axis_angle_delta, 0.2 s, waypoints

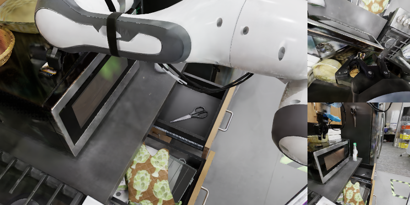R 689 308 388, 20 17 -96, -69 73 -1, 52. Camera 144 437 964, 44 -34 -83, -61 -79 0

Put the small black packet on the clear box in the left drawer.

position: 1.3 1.2 -0.2; rotation: -0.04 0.37 -0.93 2.1; gripper: 5.2
